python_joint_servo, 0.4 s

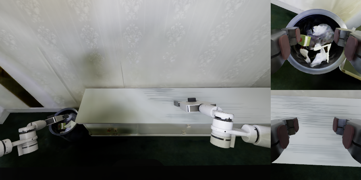R joints 129 -52 8 111 4 -74 -100, 585 -340 98, 64 -1 -77, 0 -100 0, 101. L joints -86 -42 141 -83 16 37 -99, 569 658 -103, 54 20 -82, 35 -94 1, 101. Torso joints 110. Base. Camera 62 -3 901, 63 1 -78, -1 -100 -2
right.servo_j([2.252, -0.913, 0.142, 1.944, 0.074, -1.292, -1.739])
right.gripper.move(0.101)
left.servo_j([-1.509, -0.732, 2.460, -1.457, 0.286, 0.648, -1.720])
left.gripper.move(0.101)
torso.move(0.110)
base.move(0.000, 0.000, 0.000)

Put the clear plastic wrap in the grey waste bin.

finish()
